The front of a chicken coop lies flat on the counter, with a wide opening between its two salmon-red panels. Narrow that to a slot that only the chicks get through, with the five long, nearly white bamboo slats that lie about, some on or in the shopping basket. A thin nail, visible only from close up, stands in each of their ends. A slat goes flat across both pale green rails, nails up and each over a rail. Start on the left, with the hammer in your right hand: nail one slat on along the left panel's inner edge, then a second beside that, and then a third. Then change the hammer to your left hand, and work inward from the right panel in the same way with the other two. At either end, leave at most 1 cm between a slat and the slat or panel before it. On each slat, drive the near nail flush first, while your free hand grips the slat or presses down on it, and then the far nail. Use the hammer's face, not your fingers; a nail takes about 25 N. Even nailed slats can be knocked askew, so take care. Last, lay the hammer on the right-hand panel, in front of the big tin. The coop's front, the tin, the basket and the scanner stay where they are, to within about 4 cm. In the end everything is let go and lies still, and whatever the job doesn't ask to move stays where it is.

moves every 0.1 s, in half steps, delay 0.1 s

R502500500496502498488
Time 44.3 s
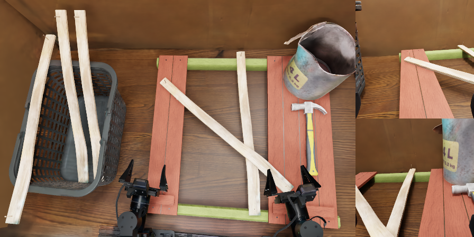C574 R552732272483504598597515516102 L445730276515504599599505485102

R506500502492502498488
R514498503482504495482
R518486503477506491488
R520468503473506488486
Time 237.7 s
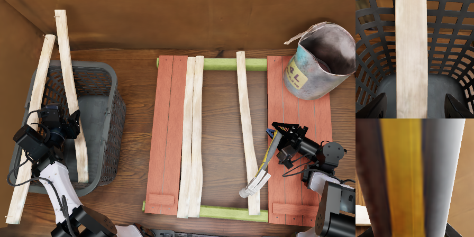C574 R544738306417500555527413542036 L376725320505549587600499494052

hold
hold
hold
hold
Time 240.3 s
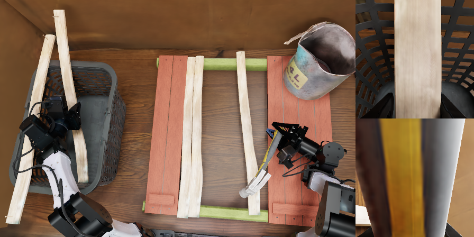C574 R544738306417500555528414542036 L375730329504550586600499496040

L502500500500502500461
L502500500500502500467
L502500500500502500467
L502500500500502500467
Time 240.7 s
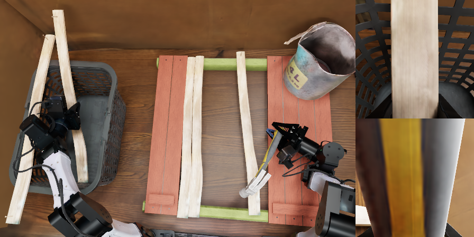C574 R544738306417500555528414542036 L375731329504550586600499496035

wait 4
L502492502
L504484504
L510468507
L515452513502502504490
L529436520500506508490
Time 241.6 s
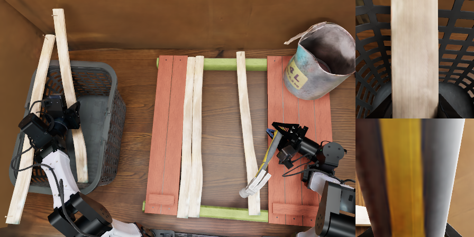C574 R544738306417500555528414542036 L376729330506552585600497495035

L539422524501508514490
L557412523499514524490
L569406520500516530490
L579396511498518534490
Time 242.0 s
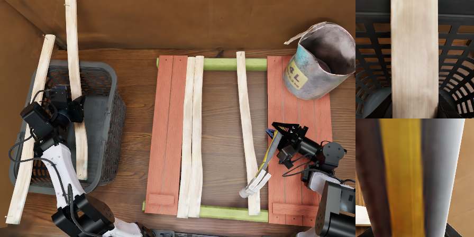C574 R544738306417500555528414542036 L386722334511557581599500487035

L582386503498520538490
L582378495500518542490
L584374489503518544490
L579384487502516542490
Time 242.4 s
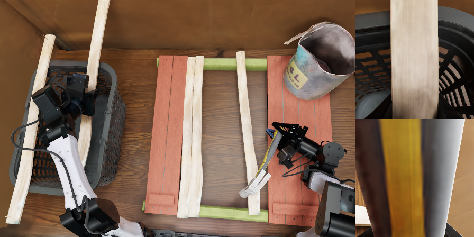C574 R544738306417500555528414542036 L402712335513567573596510474035

L578392489504516538490
L561410488504512532490
L553426483500506530490
L555442483496504528490
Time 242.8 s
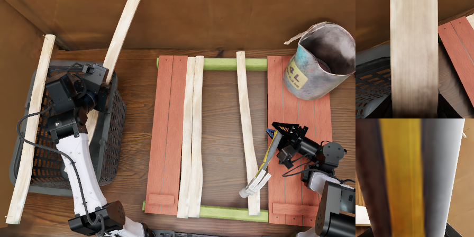C574 R544738306417500555528414542036 L417699334511571570590523463035

L553456489496502526490
L553474489493498522490
L555488485489492521490
L551492483489490519490
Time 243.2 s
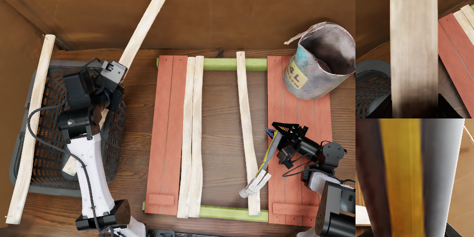C574 R544738306417500555528414542036 L430695331507576565585530455035

L551498483491484515490
L549506481491478511490
L551514477490476509490
L549524481492474504490
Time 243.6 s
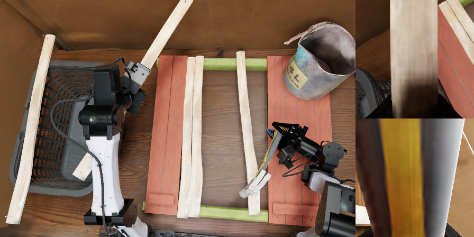C574 R544738306417500555528414542036 L444697328503581558583530454035

L545536481494472500490
L543550477492470498490
L523524479498474500490
L521514479502474498490
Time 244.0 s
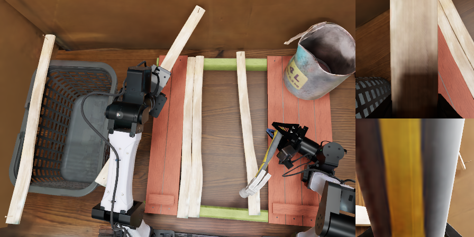C574 R544738306417500555528414542036 L455708326499586551586526457035

L523516481506474496490
L535532478504474494490
L525518477504480496490
L521516479506478494490
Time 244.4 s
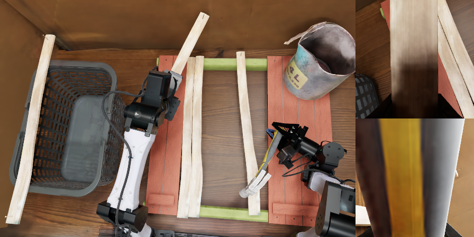C574 R544738306417500555528414542036 L463716324498588548590523462035

L523518481508476494490
L533530478506476492490
L521518479506480494490
L519518479506478494490
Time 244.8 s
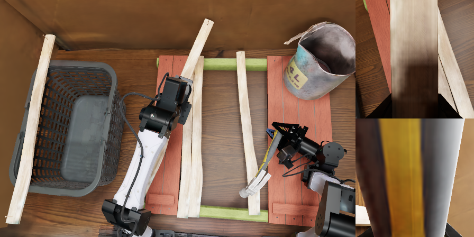C574 R544738306417500555528414542036 L470725322499589546592518467035

L521522481508476494490
L531534476506476494490
L519520479506480494490
L517522481506478494490
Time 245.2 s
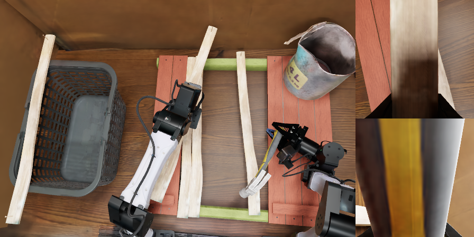C574 R544738306417500555528414542036 L478733320499590544595514472035

L521528483506476494490
L531542476504476494490
L521532481504478496490
L517540481502478496490
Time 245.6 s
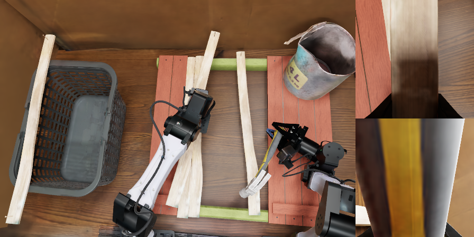C574 R544738306417500555528414542036 L485739317501590544597510478035

L519550485502476496490
L529566478500476496490
L517556481498478498490
L515560481498478498490
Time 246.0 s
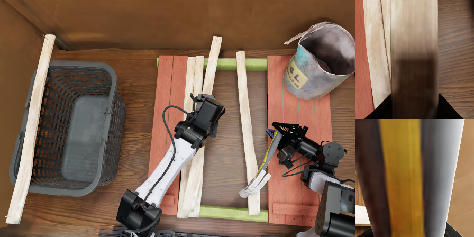C574 R544738306417500555528414542036 L492747314502590543599505484034

L515558485500478498490
L517562483500478498490
L509554481498482500490
L497546488500484502490
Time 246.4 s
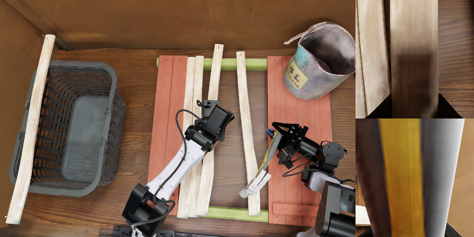C574 R544738306417500555528414542036 L497756311503591542599501490034

L492538494502486502490
L490536495502488504490
L488534493502488504490
L488530493502490506490
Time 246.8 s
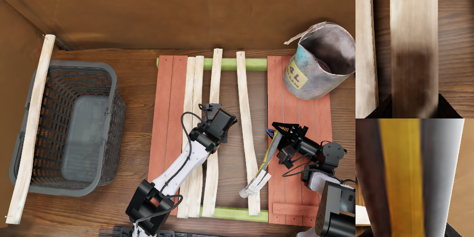C574 R544738306417500555528414542036 L499761311503591541600499493034

L488526495502490506490
L486526495502492506490
L482526497504492506490
L480526495504492506490
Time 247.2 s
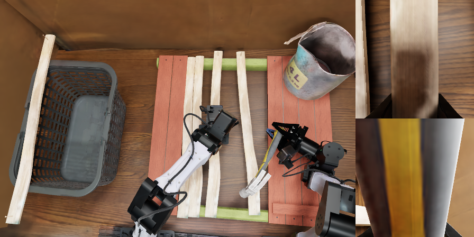C574 R544738306417500555528414542036 L500764311504591541600499494034

L480520495502492508490
L480514495502494508490
L482510497502494508490
L482506497504494508490
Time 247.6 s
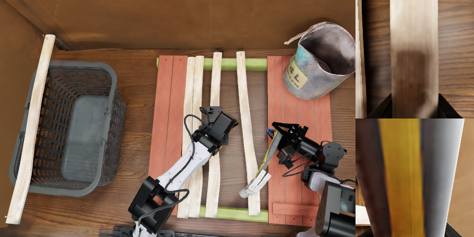C574 R544738306417500555528414542036 L500766310503591541600499495034

L482506497504494508490
L480506497504494508490
L484504499502494506490
L490498503
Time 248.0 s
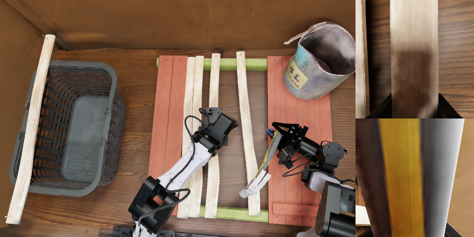C574 R544738306417500555528414542036 L498767310500591542600502496034

L494496502
L498496502
hold
hold
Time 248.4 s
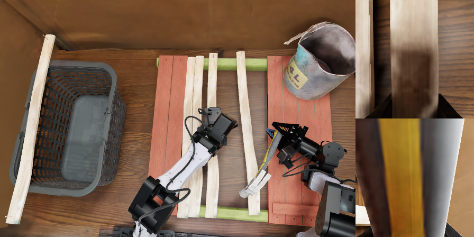C574 R544738306417500555528414542036 L497767310499591542600503497034

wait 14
L500500500
L502504502
L502514500
L502524502
L500528500
L496534494
L493536490494500504490
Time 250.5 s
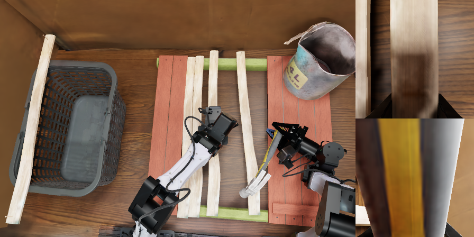C574 R544738306417500555528414542036 L498767311500590545600501498034

L493534490494500504490
L494532492494500504514
L494532492494500504510
L494532492494500504508
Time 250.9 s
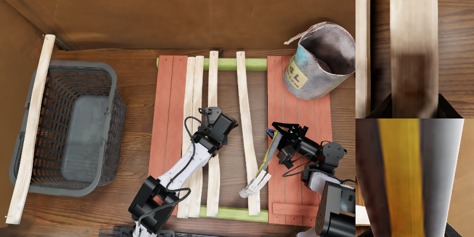C574 R544738306417500555528414542036 L498767311500590544600501498045

L494532492494500504500
L493530490494500504500
L493524490
L496514494
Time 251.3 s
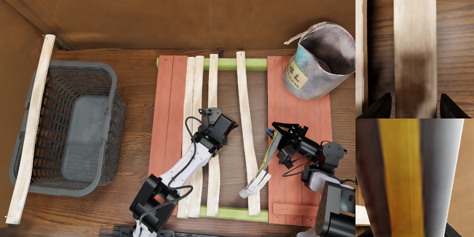C574 R544738306417500555528414542036 L498770310499590543600502497044

L500488498
L500470500
L500454500500500506500
L506438508505500510500
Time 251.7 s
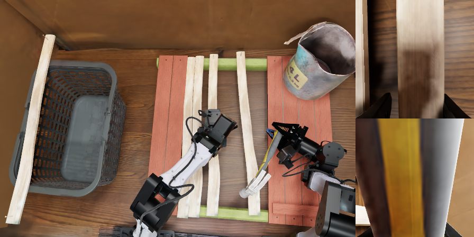C574 R544738306417500555528414542036 L496770309496592539600505497044

L515438513511500517500
L519446517514500525500
L519462515512500531500
L515472513510498535500
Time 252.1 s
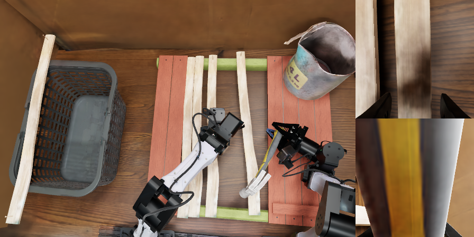C574 R544738306417500555528414542036 L498764308486591540598518495044

L513472515512498535516
L517470517514498535516
L509480517515498523526
L503494518515498511519
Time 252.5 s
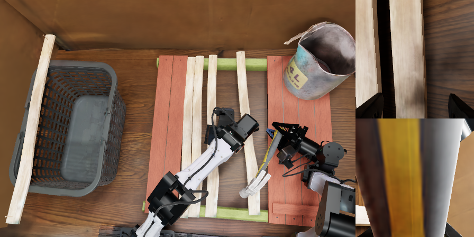C574 R544738306417500555528414542036 L500764309470586541593536494069

L485504515510496505509
L475518512506498504500
L456516503
L444504503
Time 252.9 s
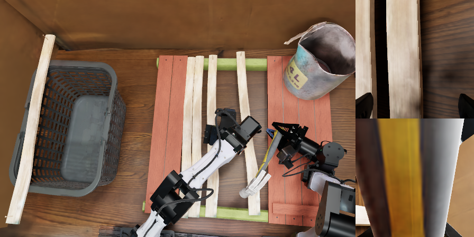C574 R544738306417500555528414542036 L499769309468584544593537496078

L440482510
L439470512
L425472514504496506500
L411472517505494510500
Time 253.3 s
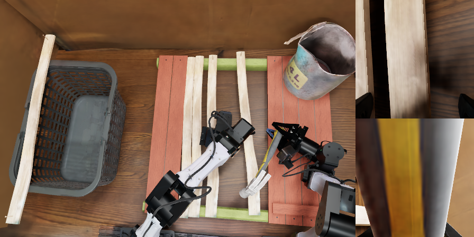C574 R544738306417500555528414542036 L498770309475586545595531493078

L405474518505492514500
L399476518505490518500
L399478520505488524500
L401480520506486528500
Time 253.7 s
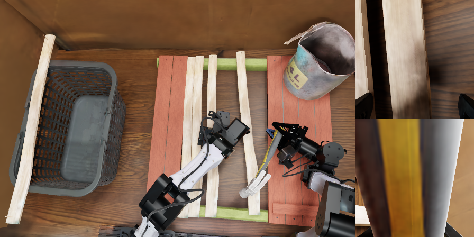C574 R544738306417500555528414542036 L498769308482588545596525489078

L401482520506486528500
L429484516505490520500
L478482505505498512500
L500480502504500508500
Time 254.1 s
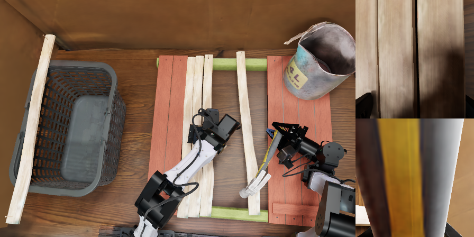C574 R544738306417500555528414542036 L486769311470585544593535496078

L510482503504500506500
L514482505
L519484509506498502500
L523484511506498500500
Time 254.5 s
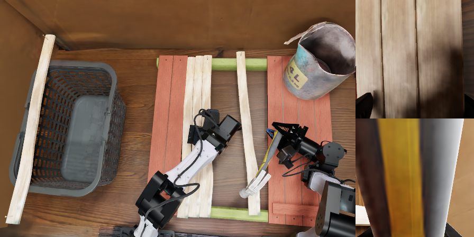C574 R544738306417500555528414542036 L486768310467584543592538496079

L529486510506498498500
L531488508
L524492507
L518492507
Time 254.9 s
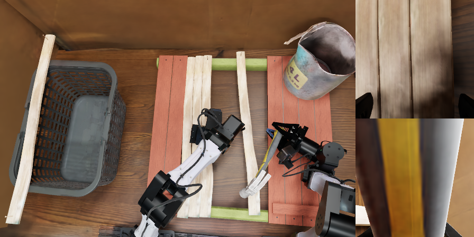C574 R544738306417500555528414542036 L488767310467583544592539496079

L514490507
L514490507
L514490507
L514490507
